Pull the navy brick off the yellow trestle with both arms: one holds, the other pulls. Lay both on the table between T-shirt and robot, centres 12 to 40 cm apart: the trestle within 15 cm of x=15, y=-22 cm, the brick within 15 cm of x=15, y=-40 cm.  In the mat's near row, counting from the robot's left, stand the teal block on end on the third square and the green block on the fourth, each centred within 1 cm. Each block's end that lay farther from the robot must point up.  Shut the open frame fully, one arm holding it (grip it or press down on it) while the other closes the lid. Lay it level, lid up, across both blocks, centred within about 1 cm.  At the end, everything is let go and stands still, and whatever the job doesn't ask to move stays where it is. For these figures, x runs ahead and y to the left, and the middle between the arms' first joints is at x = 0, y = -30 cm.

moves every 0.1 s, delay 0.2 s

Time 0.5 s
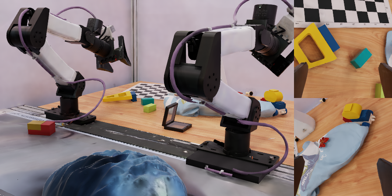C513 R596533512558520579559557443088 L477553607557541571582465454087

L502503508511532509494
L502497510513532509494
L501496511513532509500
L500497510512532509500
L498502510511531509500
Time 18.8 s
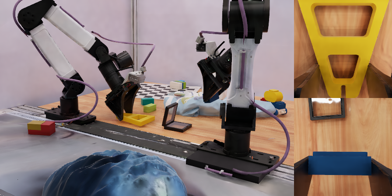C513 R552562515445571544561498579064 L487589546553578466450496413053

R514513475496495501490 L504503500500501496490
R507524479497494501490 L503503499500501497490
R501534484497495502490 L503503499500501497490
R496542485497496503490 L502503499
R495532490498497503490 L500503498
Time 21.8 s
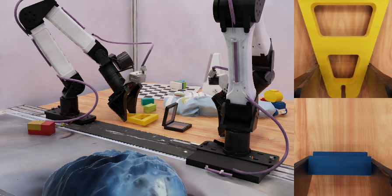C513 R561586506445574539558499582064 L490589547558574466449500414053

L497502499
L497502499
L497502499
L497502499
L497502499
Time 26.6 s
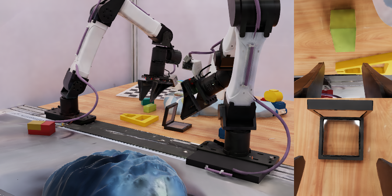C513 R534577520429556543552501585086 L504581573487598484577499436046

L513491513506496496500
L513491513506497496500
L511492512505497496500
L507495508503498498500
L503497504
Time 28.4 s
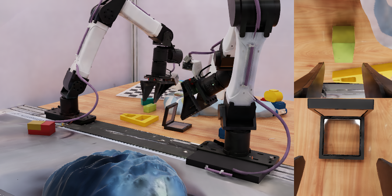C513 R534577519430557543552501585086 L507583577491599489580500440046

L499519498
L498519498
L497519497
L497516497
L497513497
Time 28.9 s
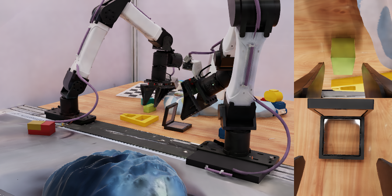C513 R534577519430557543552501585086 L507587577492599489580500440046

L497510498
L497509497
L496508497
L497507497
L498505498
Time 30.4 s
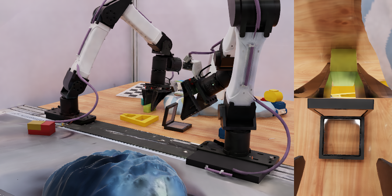C513 R534577519430557543552501585086 L506590577491599489581500441025

L500488500503499499490
L500476500506499497490
L500465501513497494490
L500453502519497490490
L502448505524497487490
L505450510526497485490
L505461520527495486490
L504470528527495487490
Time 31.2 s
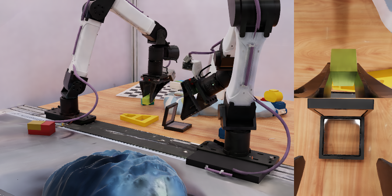C513 R534577519430557543552501585086 L505580576499600504582503443025

L504477537527495486490
L506479544528495485490
L508479551529496484490
L510478557530496483490
L510477562531496483490
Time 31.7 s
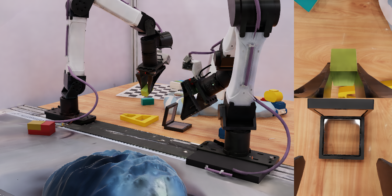C513 R534577519430557543552501585086 L504573584510595530585507448025

L510476563532497483490
L512473563533497482490
L512471564534498482490
L513468565534497481490
L514465566535497481490
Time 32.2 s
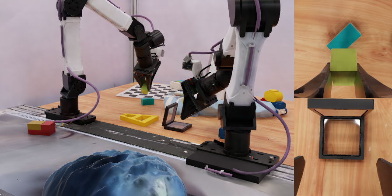C513 R534577519430557543552501585086 L503573602521579558589508456025

L514462565535497480490
L514460565536497480490
L513461564536497481490
L513464563535496482490
L512479554533497483490
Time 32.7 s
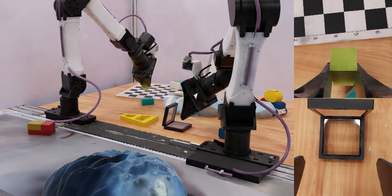C513 R534577519430557543552501585086 L504571621529554579592506462025

L510488546532497483490
L509487533527498485490
L509484524523498486490
L510475520521498486490
L509477517519498486490
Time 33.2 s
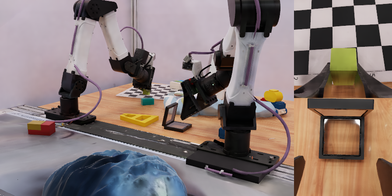C513 R534577519430557543552501585086 L505582632531535588593507464025

L506485512515498490490
L504486509513499492490
L504483509511499492490
L503485508509499494490
L503488507508499495490
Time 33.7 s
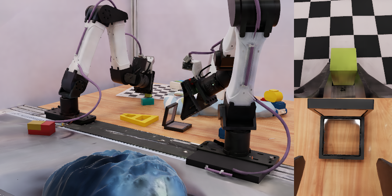C513 R534577519430557543552501585086 L506583635533524591594503466025

L502491506507499496490
L502493505506499497490
L501496505505500498490
L501496504504500499490
L501496503504500499490
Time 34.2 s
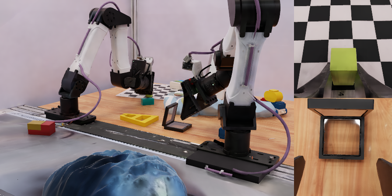C513 R534577519430557543552501585086 L507584636533519593594500466025

L501496503503500500490
L500496503
L500496503
L500496503
L500496503
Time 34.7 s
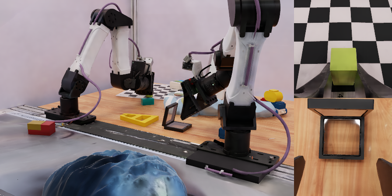C513 R534577519430557543552501585086 L507584636533517593594499467025

L500496502
L500496502
L501496502
L501497502
L501497502
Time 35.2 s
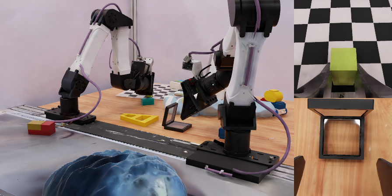C513 R534577519430557543552501585086 L507584636533516593594501466025

L501497502
L501497502
L501497502501500499521
L501497501501500499521
L502497501501500499520
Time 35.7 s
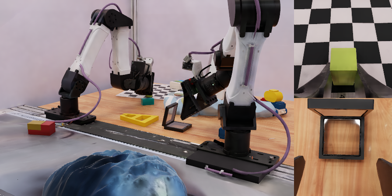C513 R534577519430557543552501585086 L507584636533516593594501466025

L502496501
L502496501
L502496501
L502496501
L500491494
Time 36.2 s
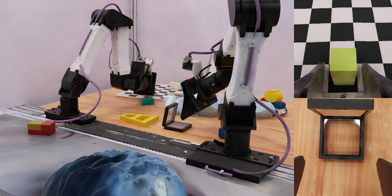C513 R534577519430557543552501585086 L507584636533516593594501467045

L497486486
L494479478498501501500
L490472472497502503500
L493470474491505508500
L493477477486508514500
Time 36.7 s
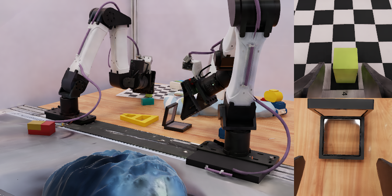C513 R534577519430557543552501585086 L506580635533515593594501467045

L492491480480511521500
L494501481476513525500
L495509480474514527500
L492514477473514528500
L490518472472515528500
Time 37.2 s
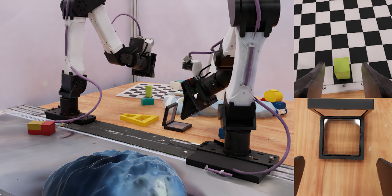C513 R534577519430557543552501585086 L506563630539527588591506458045

L489518470472515528500
L489517468473515526500
L489515467474514525500
L489518465474514525500
L489521464474514526500
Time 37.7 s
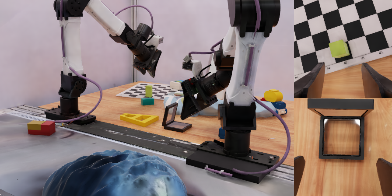C513 R534577519430557543552501585086 L507562626540557572580517442045

L489526461474514526500
L488527459474514526500
L489524457474515526500
L491521457474515525500
L491519457475515524500
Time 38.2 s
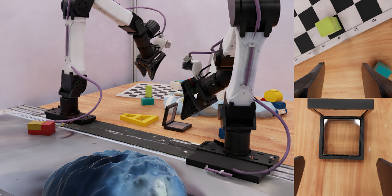C513 R534577519430557543552501585086 L507566619530582549564520426045

L489519458475514524500
L487518458475514525500
L487517460475514525500
L486512465480511520500
L484511468480510519500
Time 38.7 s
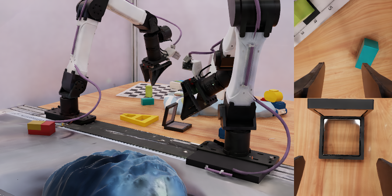C513 R534577519430557543552501585086 L509572612514596526548516414045

L483509471481509518500
L486508474482509517500
L486510475483509516500
L484510475484508516500
L485507478485508514500
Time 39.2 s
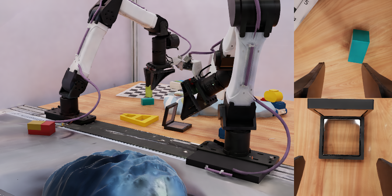C513 R534577519430557543552501585086 L509576609502599512538510408045

L486506480485507514500
L486503480487506512500
L487500480489504510500
L486498480491503508500
L487495481492502507500
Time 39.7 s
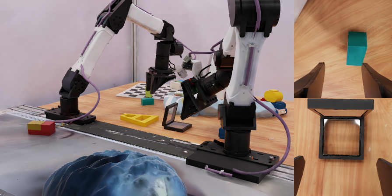C513 R534577519430557543552501585086 L508580608492600503530505405045

L489496482493502506500
L489496482493501506500
L490497484493501505500
L491497487495501505500
L493498492496500503500
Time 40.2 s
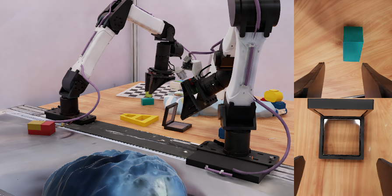C513 R534577519430557543552501585086 L507580605489599500529503404045

L495499496
L498500499
hold
hold
hold
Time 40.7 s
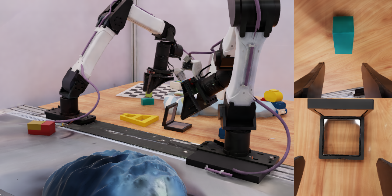C513 R534577519430557543552501585086 L505579602486599495529500404045

hold
L500505501
L500509501
L500514501
L500518500
L498522499
L497523499
L498518499
L498517499
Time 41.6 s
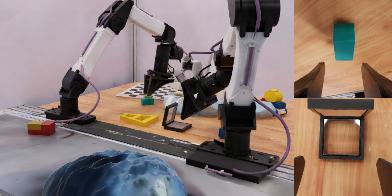C513 R534577519430557543552501585086 L505582603486599496529500404045

L498516499501499500500
L497516498
L498516498
L498516499
L498517499
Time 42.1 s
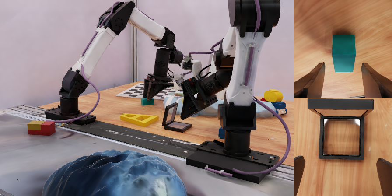C513 R534577519430557543552501585086 L505586603487599496529500404045

L497515498
L497512498
L497509498
L497507498
L496507497
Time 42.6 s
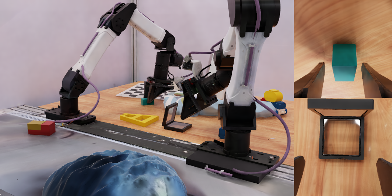C513 R534577519430557543552501585086 L506589603487599496529500404045

L496507497
L497505498
L499503499
hold
hold
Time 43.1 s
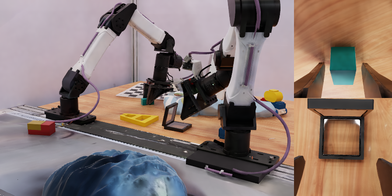C513 R534577519430557543552501585086 L505590602487599496529500404045

hold
hold
hold
L500500500499499501460
L500500499499500501460
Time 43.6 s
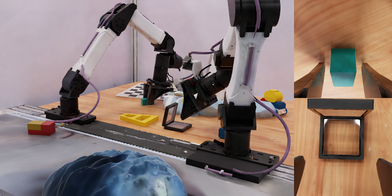C513 R534577519430557543552501585086 L505590602487599496529500404045

L500499500499500501468
L500499500500500500477
L500499500500500500476
L500499500500500501476
L500487500502498498490
L500476500505496495490
L501465501510493490490
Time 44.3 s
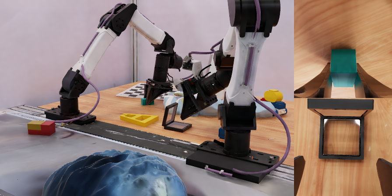C513 R534577519430557543552501585086 L505591602486599496530500405025

L502455502515491485490
L504449506520490480490
L507450511523489477490
L507459517524488477490
L505468521523487478490
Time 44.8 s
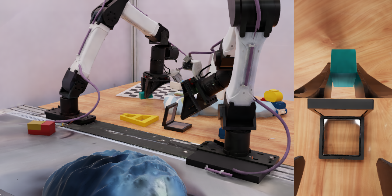C513 R534577519430557543552501585086 L503581601495600504538505408025

L505475527523487478490
L504477532524486477490
L504477536525486476490
L503476542526485475490
L503475545527485475490
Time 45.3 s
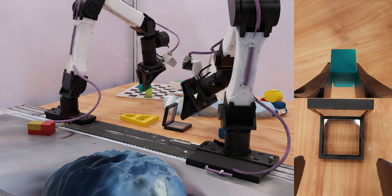C513 R534577519430557543552501585086 L502574603513596524550515415025

L503475547527486474490
L503475547528486474490
L503473548528486474490
L504470549529486473490
L504467549530485473490
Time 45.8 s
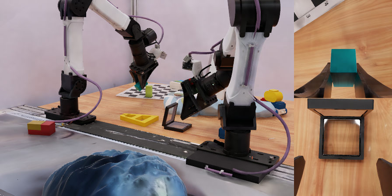C513 R534577519430557543552501585086 L498574612526585546566519427025

L502465549530485472490
L502462549531485472490
L501460550531485472490
L500457549532485472490
L500458548532485471490
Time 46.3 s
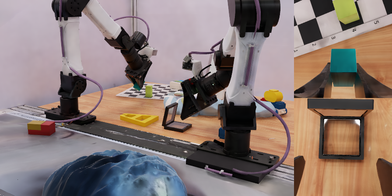C513 R534577519430557543552501585086 L496574623534567567579518442025

L498463546531485472490
L498479541530485473490
L498490536529486474490
L501495527526488477490
L502488522523491480490
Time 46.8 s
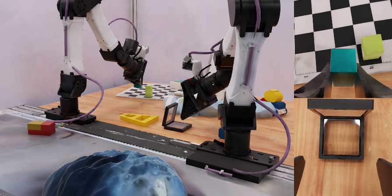C513 R534577519430557543552501585086 L495578634534541585591511459025

L504475519522493481490
L502477514518494485490
L500480510515495488490
L499483507512496490490
L499486504509497492490
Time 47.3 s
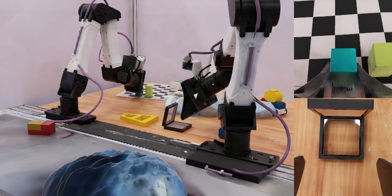C513 R534577519430557543552501585086 L496584639532526591594505466025

L499489502507498494490
L499492501506498495490
L500495501505498496490
L500498500505499496490
L499498500504499497490
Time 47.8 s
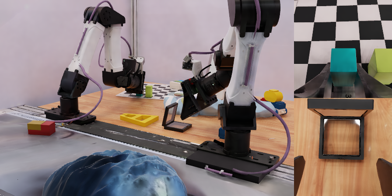C513 R534577519430557543552501585086 L496584640531519593595502468025

L499497499503499498490
L498497499
L498498499
L498498499
L498498499
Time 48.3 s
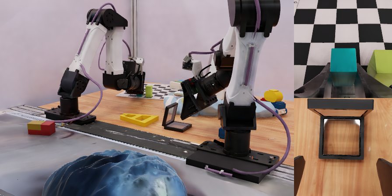C513 R534577519430557543552501585086 L497584640530516594595501469025

L498498499
L498498499
L498498499
L499498499
L499498499
L499498500
L499498500
